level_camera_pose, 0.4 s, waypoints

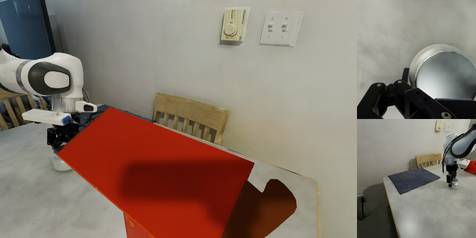R -371 395 512, -7 96 -26, -97 0 25, 80. Camera 416, 1 41 91, 100 -3 0
R407599378493596474403500525080

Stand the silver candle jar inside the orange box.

R410587377494596474404501526070
